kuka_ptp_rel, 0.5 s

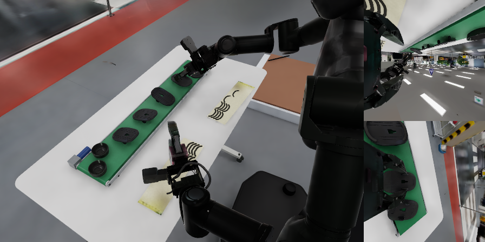R joints -39 -37 47 -83 -88 27 -58, 611 -270 55, 63 -20 -75, -31 -95 0, 60. L joints 8 31 -5 -93 107 39 -18, 446 124 135, 68 -73 0, 0 0 100, 96. Camera 113 645 799, 33 -62 -72, -88 -47 0

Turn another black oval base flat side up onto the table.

R: PTP_REL {A1 4.14, A2 -6.29, A3 -6.90, A4 -11.43, A5 -10.75, A6 -0.72, A7 2.38}
R: GRIP(47.6)
L: PTP_REL {A1 -3.22, A2 -0.67, A3 -1.93, A4 1.89, A5 -0.14, A6 1.28, A7 0.75}
L: GRIP(95.9)
